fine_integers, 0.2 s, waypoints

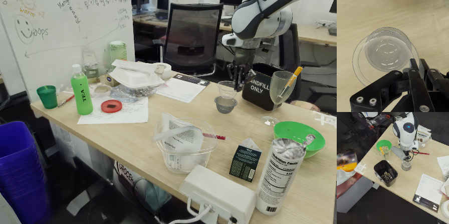R 692 -217 134, 0 -1 -100, -100 8 0, 9. Camera 255 512 522, 64 -55 -53, -64 -77 2
69236,-21723,13436,21275,-23010,18,914

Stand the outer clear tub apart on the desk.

69369,-18916,13502,21280,-23014,13,934
